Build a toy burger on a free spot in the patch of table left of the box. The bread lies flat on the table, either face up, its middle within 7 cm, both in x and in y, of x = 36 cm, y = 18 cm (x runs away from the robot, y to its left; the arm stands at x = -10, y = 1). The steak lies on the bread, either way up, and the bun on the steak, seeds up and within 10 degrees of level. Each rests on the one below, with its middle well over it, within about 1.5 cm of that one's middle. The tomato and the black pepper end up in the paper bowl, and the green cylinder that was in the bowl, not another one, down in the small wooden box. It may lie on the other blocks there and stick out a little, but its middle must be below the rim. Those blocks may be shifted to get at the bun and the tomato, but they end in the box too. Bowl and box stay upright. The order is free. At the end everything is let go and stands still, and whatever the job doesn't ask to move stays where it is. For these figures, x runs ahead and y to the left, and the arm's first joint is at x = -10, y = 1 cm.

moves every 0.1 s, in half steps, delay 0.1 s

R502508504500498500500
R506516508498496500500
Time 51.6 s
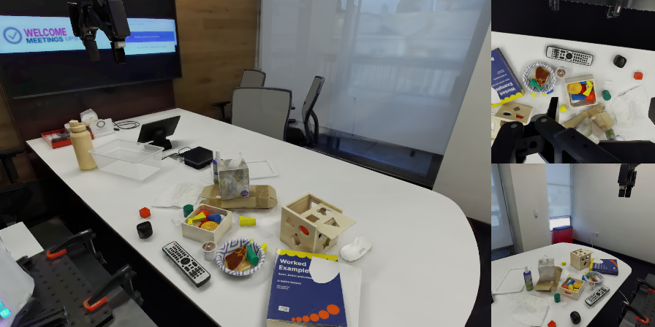C526 R434514394502600503418500557088e353461304

R514542520498488500500
R522562532496480500500
R534596546494470500500
R544620556492462502500
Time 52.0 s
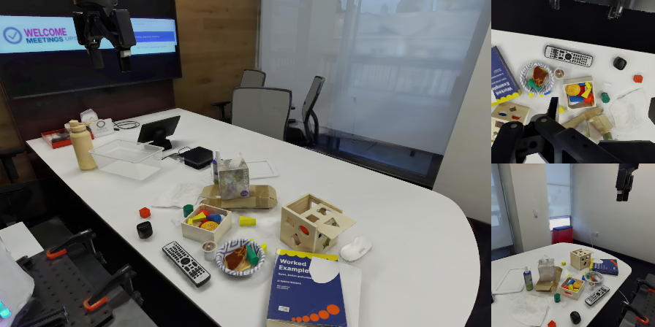C526 R435520397501600502416500554088e355459305

R554646566488456502500
R562660572486452502500
R564668578486450502500
R566670580486448504500
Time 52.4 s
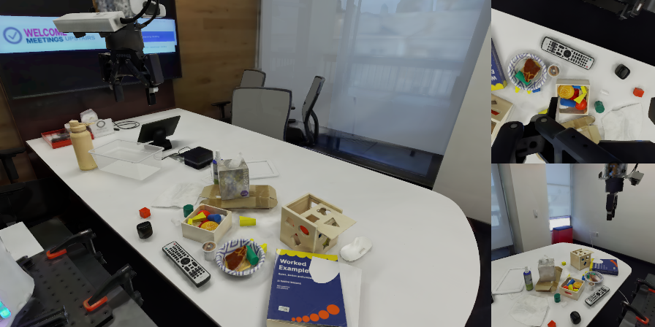C526 R442543407500600497406501533088e368452318

R568670580486446504460
R570670582486446504460
R572666584486446502460
R576666588486446502464
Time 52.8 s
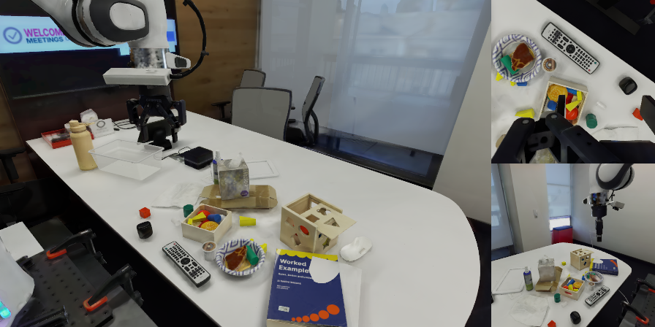C526 R448566416499600491401500511070e382448336

R578666592486448502475
R578668592486448502485
R580670594486448502495
R580672596486446502500
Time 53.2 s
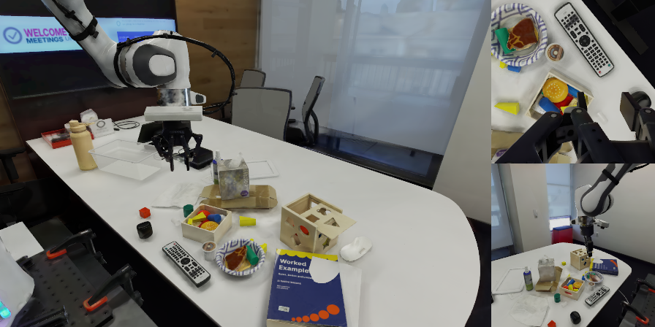C526 R457593427501599484401498484039e401455362

R578674596486446502500
R576676598488446502500
R574668596488448502500
R572660594490450502500
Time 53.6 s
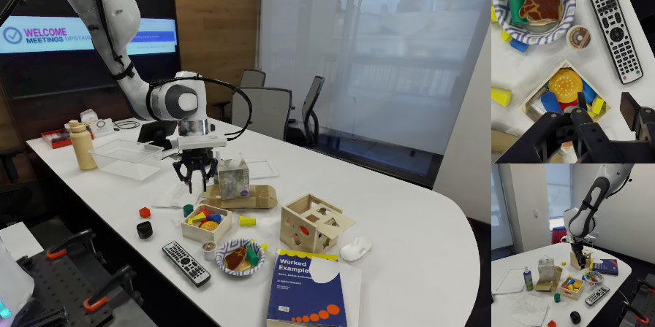C526 R465615437503598478407494463039e413469381

R564636584492458500500
R558614576494464500500
R546582560496472498500
R538554548498478498500
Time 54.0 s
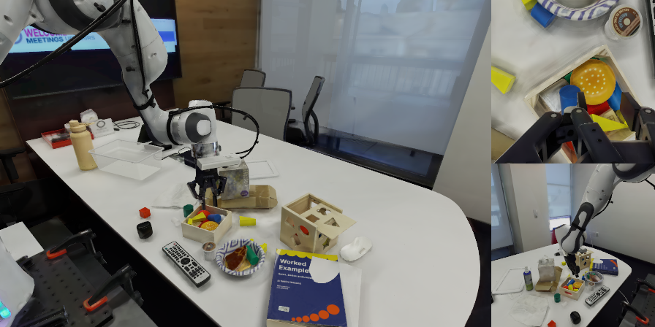C526 R471635446506596474416491446039e422486394

R528526534498486498500
R520506524500490498500
R514496518500494498500
R510492512
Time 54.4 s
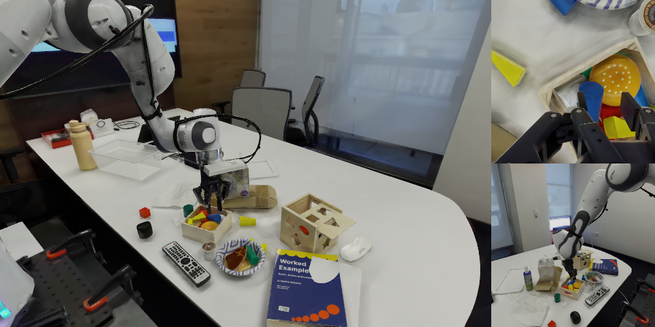C526 R474641449507596475419491442039e424494397

R508492508
R506494506
R504494506
R502496502
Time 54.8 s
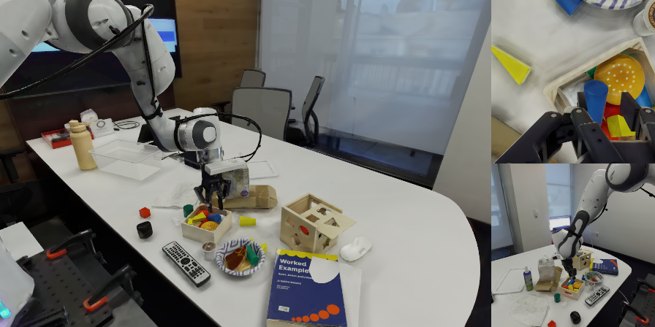C526 R475641451509596475420492440039e424494397

hold
hold
hold
hold
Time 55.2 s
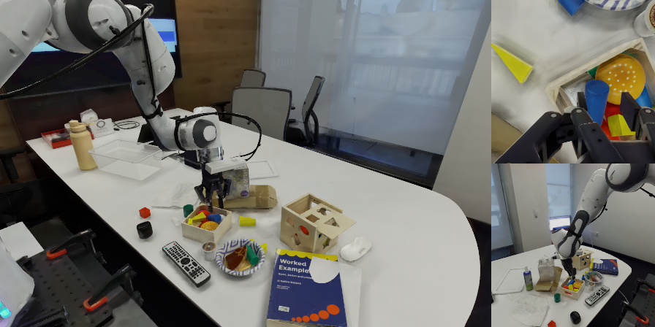C526 R475640451509596474421491440039e424494397

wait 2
R500506502
R500512504
R500518506
R502522504
R504522502
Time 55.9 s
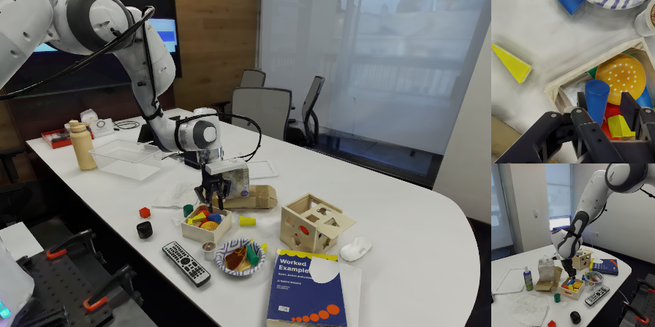C526 R475642451508596474421491440039e424495398

R506522502
R506522502
R508522502
R510522500
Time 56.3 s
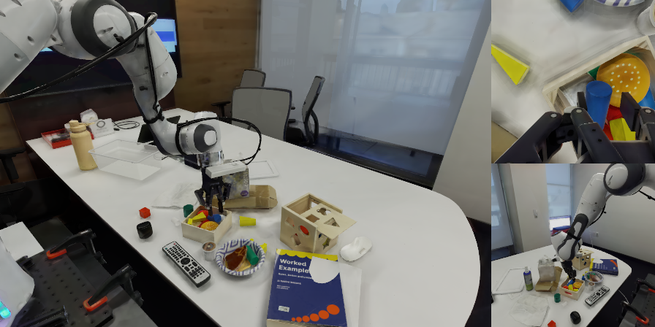C526 R475645451508596473421490440039e424497399

R512522500
R512522500
R514522500
R512520498
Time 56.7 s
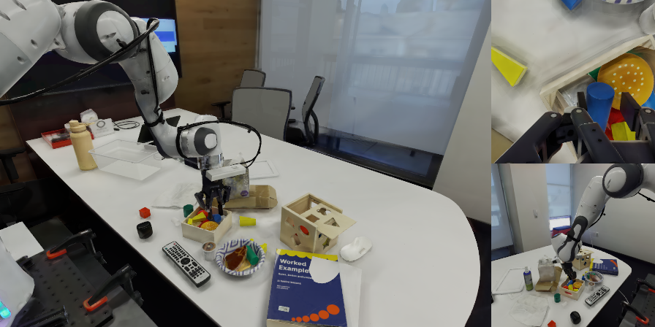C526 R475648450508596473421489440039e425499399

R510516496
R510512496
R508508496
R508506496506502498500
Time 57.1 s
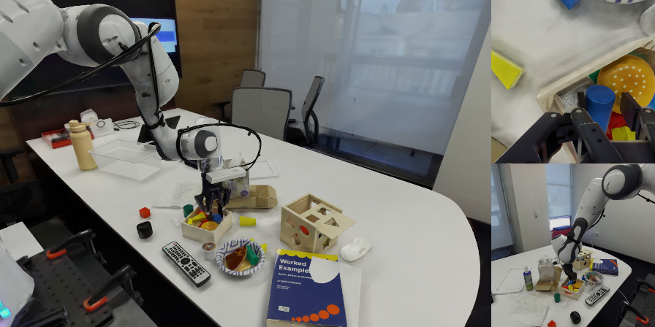C526 R475649449508596472421489440039e425500400

R508506498506502498500
R508506498506502498500
R508506498506502498500
R508504498506502498500
R508504498506502498500
R506504496
R504502496
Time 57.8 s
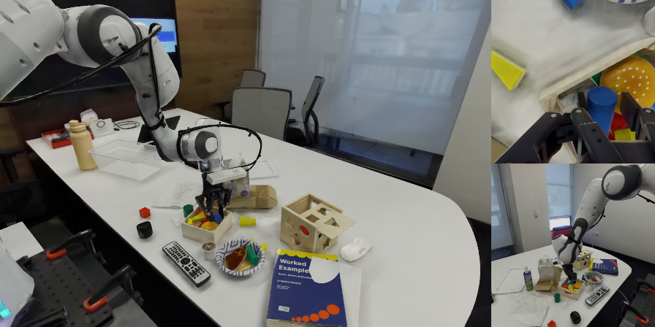C526 R476650449508596474421490440039e426501400

R500502496
hold
R496498498
R496498498
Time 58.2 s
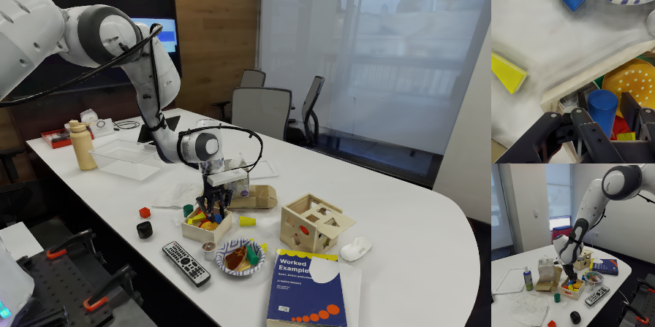C526 R476650449508596475421491440039e426501399

R496498498
R496498498
R496498498
R496498498
R496498498
R498498500
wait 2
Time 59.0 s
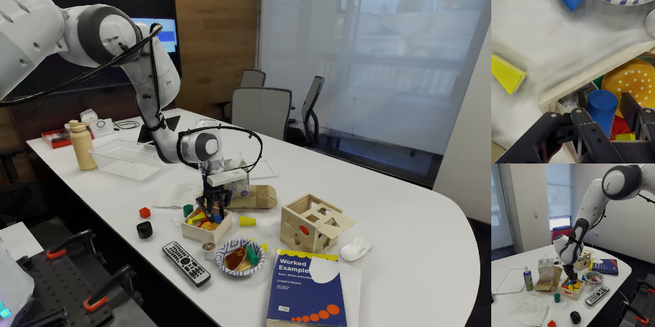C526 R476650449508596474420491440039e426501399

hold
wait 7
R500498500498500500461
R500498498498500500461
R500498498498500500463
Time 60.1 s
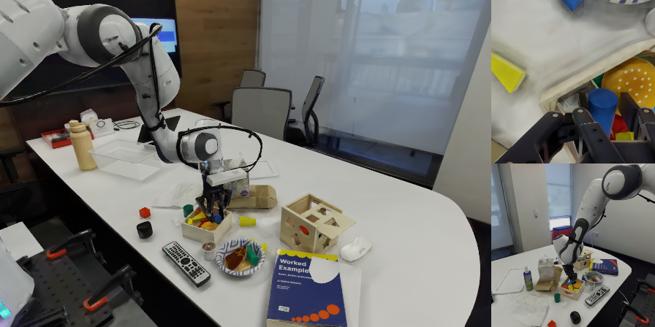C526 R476650449508596475420491440033e426500399

R500500498498500500472
R500500498498500500473
R500500498498500500473
hold
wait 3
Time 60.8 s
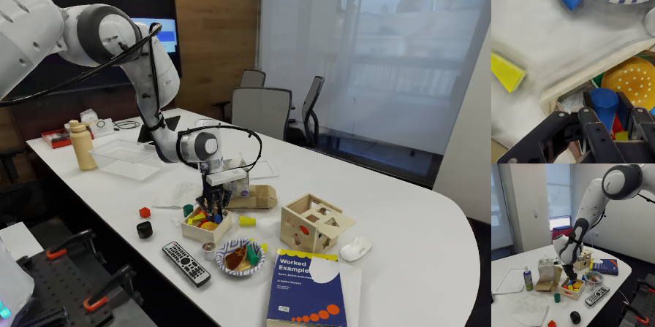C526 R476650449508596474421491440028e426500399

R500490498
R498480496
R498456494
R496434492
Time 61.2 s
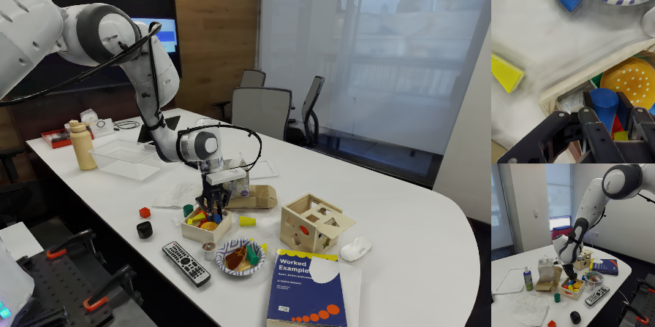C526 R475649449508596473420490440028e425499399

R496416490
R494406490
R494410476504502500490
R494420462
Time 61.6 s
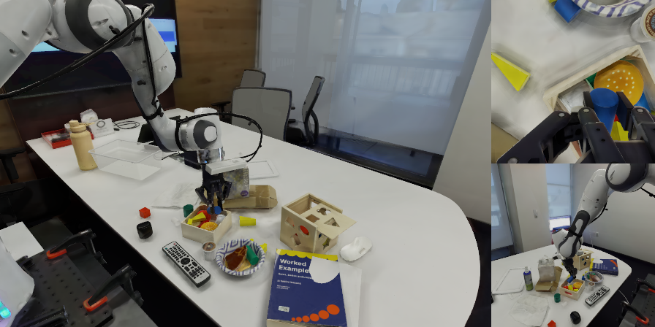C526 R476639449509596473420491441028e424493396

R496448436512524500490
R500470412522544498490
R506492380532566496490
R508506358540578496490
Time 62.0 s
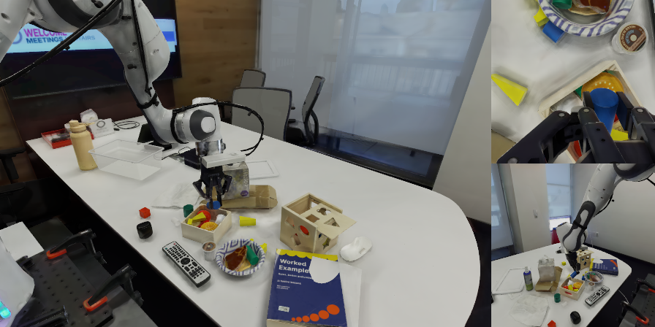C526 R477631439507597476411495454028e423483389

R508510334544588494490
R510508324546594492490
R510502318548598490490
R510498318548600488490
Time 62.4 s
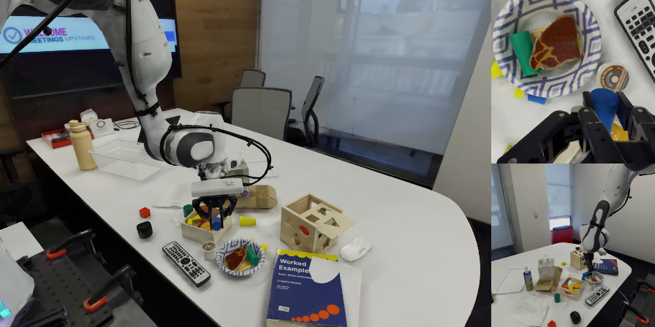C526 R479635417503600491400502492028e428477379

R510496328546596488490
R514494338542592488490
R516500366538586488490
R520506392536580488490
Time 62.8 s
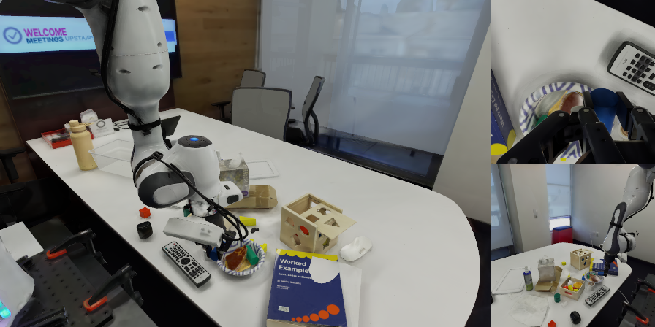C526 R481637387508599511410502544028e439476357

R520540426526556490490
R520572452516534492490
R520598482510516494490
R524614504508508492490
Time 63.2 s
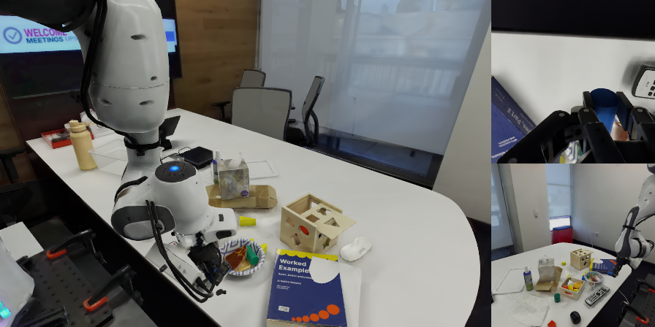C526 R481644375512598517423499563028e448483343

R528602510506504492490
R530588504504502492490
R526566498502500490490
R524548494502500490490
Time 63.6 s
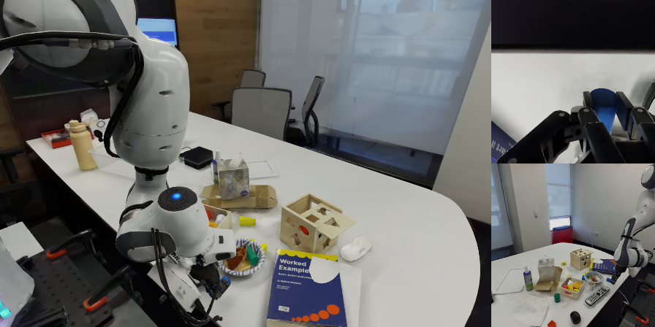C526 R480657377511598519424496565028e455495343

R522528494500500490490
R522516494500498490490
R524508494500498490490
R524504494500498490490
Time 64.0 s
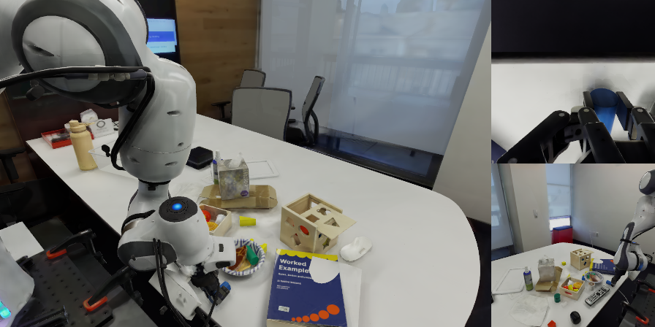C526 R480660377512597519424496565028e457499342

R524504492500498490490
R522504492500498490490
R518504492500498492490
R510504494500498494490
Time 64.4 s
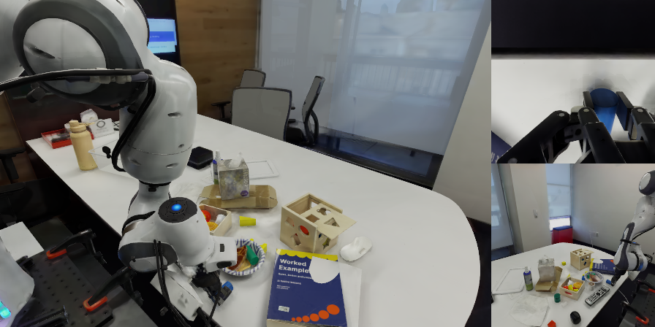C526 R482660377515597519424498565028e457500342

R506504498
hold
hold
hold
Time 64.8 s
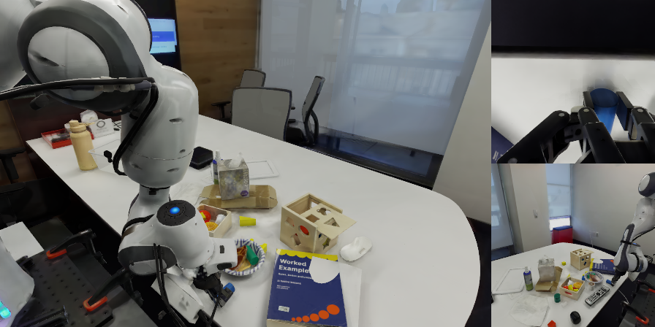C526 R483661376516597519424500565028e458501342

hold
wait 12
R498496500500500502517
R498496500500500502517
R498496500500500502517
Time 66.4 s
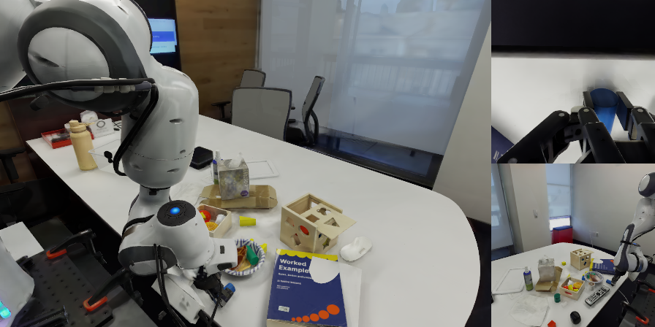C526 R483661376516597519424500565035e458501342

R498498500500500502509
R496498502
R496498502
R496498500
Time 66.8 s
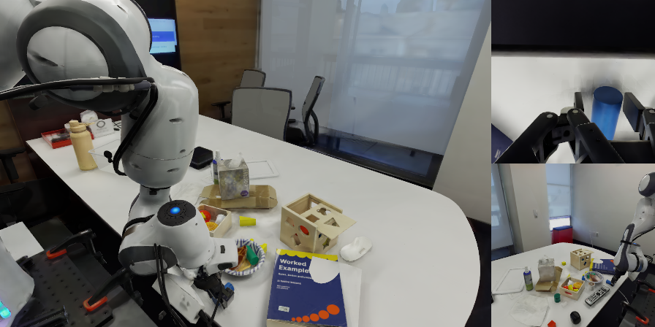C526 R484660376516597519424500565045e458501342

R496500500
hold
hold
hold
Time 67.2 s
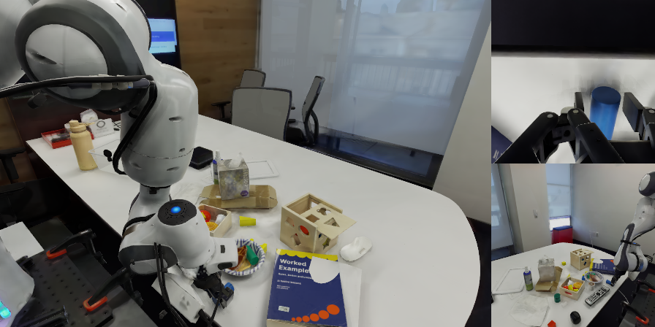C526 R483660376515597519424499565044e457500342

R496492498
R494482498
R492458498
R492436496
R496416502
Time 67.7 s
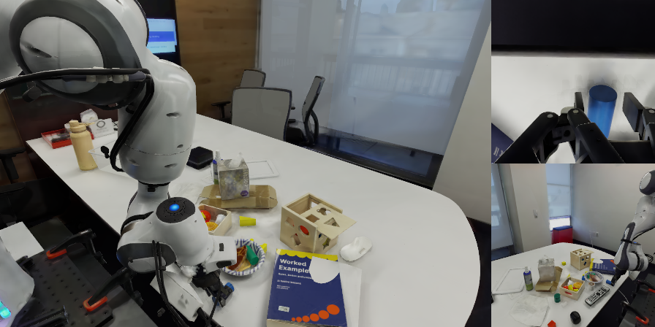C526 R482657376515597520423499564044e456496342

R498402506
R510420530494510504500
R518442552490518510500
R534474588484528514530
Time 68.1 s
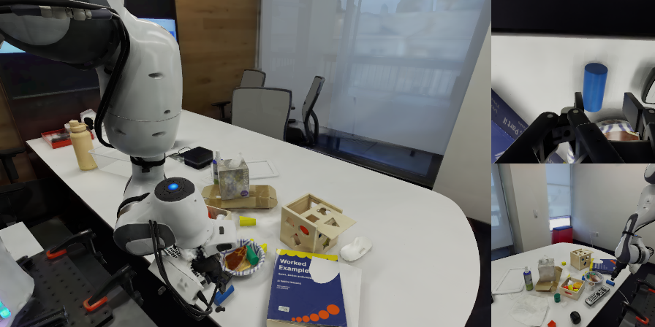C526 R483646378514597518424498565044e450487346

R548496622482532516530
R562512640480536516528
R570522646480536516518
R570526624482534512508
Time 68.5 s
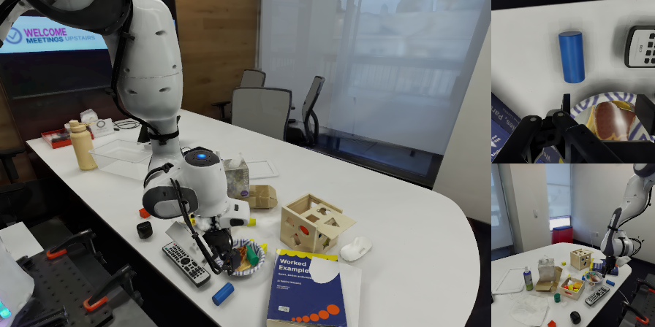C526 R486644393505599509433497574071e443482362

R568530600484530510500
R558536564488524506500
R550538540490518502500
R538536522492512500500
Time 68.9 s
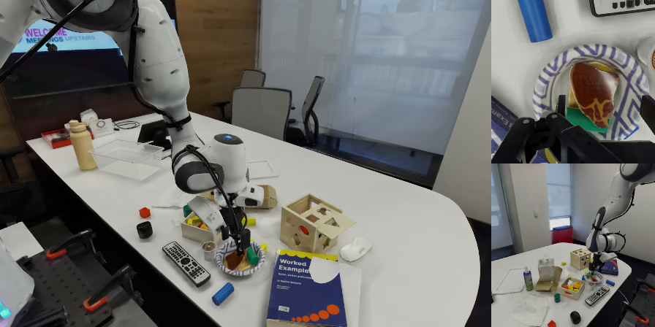C526 R493644408498600502443497582075e437485378

R528530514494510498500
R520524512496508496500
R516520512498506496500
R514518512498504496500
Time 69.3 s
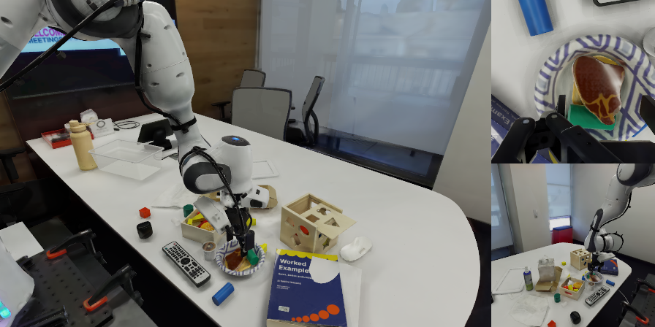C526 R495646408498600501444498583075e437488380

R514518512498504496500
R512516512498504496500
R508514510
R506508506
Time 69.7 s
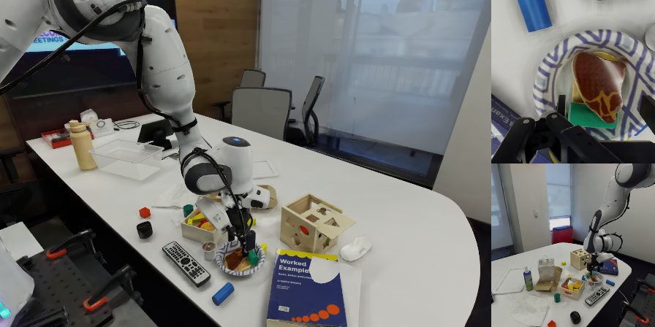C526 R496648410498600500445499584075e437489381

R506504500
R504498498
R504496496
R500496498
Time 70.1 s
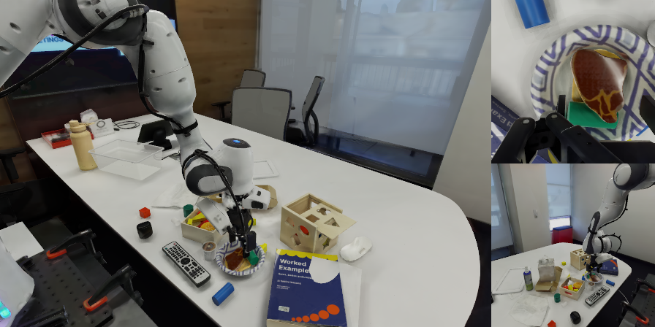C526 R497649410499600499446500584075e437491383

R498496500
R498496500
R498496500
R498496500
R498496500
R496496500
R496496498
R496498498
R496498498
R496496500
R496496500
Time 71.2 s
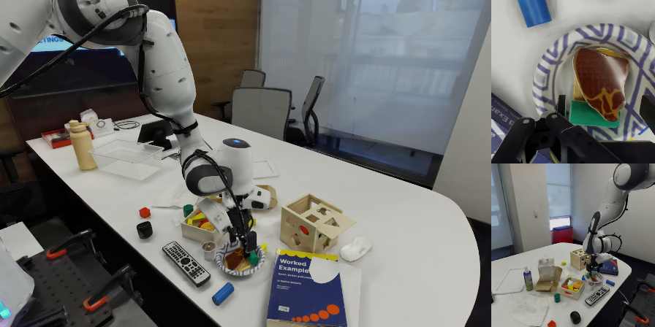C526 R497649410500600500446500584075e437491383

R498496500
hold
hold
hold
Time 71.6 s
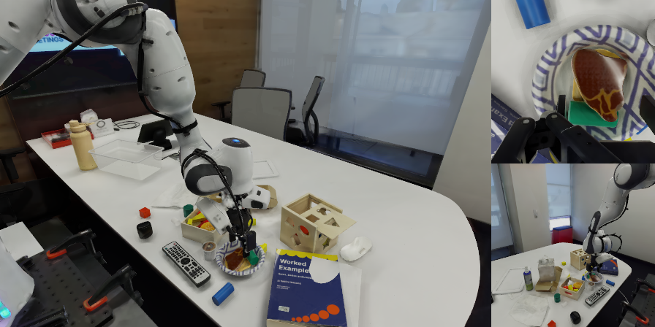C526 R497648410499600500446500584075e437490383

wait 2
R500506504
R502512506
R502518508
R504518506
R506524504
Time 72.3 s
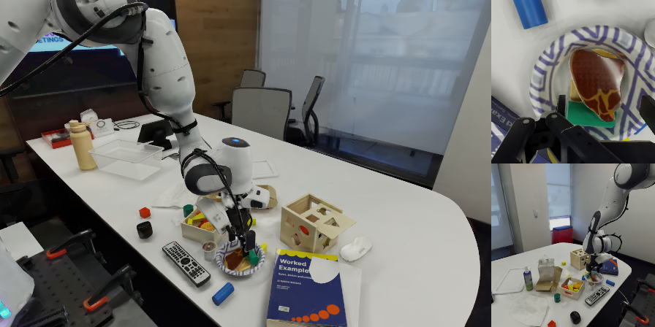C526 R496648411499600500446499584075e437490382

R508528504
R510534504
R512536506
R514538506
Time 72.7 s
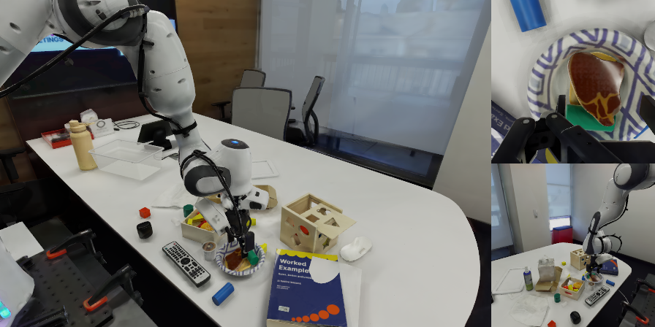C526 R495650410499600500446499584075e437491383

R516538508
R518540508
R518540508
R518540508
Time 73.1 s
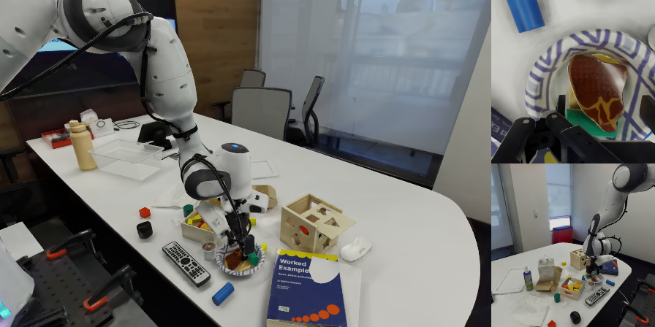C526 R495653410499600500446499584075e439494383

R518540508
R516540508
R516540508
R516536508
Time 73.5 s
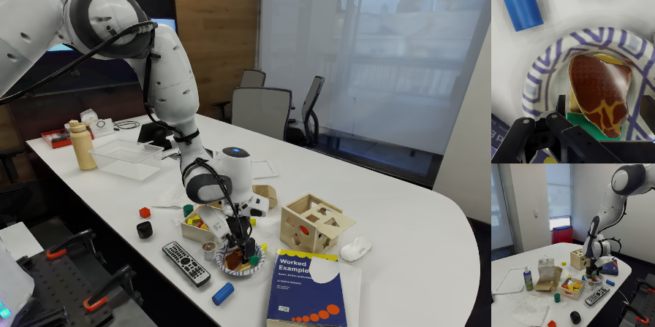C526 R496656411499600500446499584075e440496384

R516536508
R514536506
R512538506
R512538506
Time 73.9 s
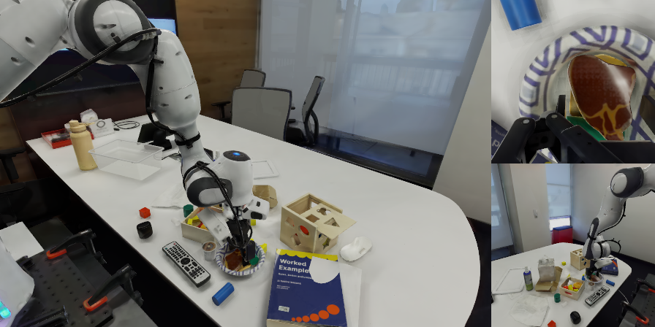C526 R496658411499600500446499584075e441498384

R510534504
R508532502
R506528500
R506524500
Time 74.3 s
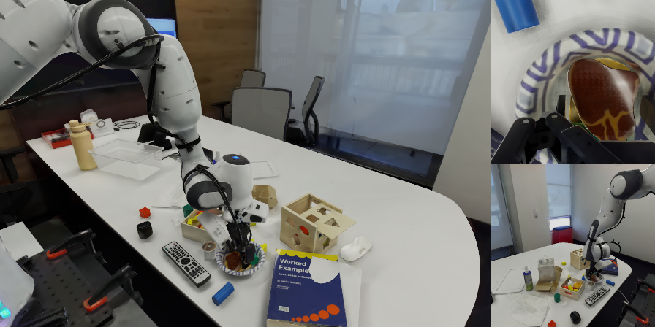C526 R496660411499600500446500584075e441500384

R506522502
R506520502
R506518502
R508518502
R508518502
R508518502
R508516502
